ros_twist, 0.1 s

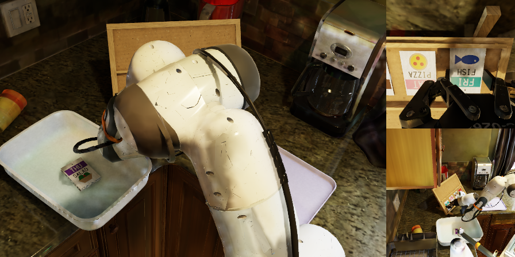R 687 267 82, 79 15 -60, -19 98 0, 61. Camera -255 192 837, 73 -8 -68, -4 -100 8

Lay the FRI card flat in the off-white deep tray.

twist: {linear: {x: -0.133, y: 0.013, z: 0.109}, angular: {x: -0.02, y: 0.17, z: 0.22}}
gripper: {position: 0.021}
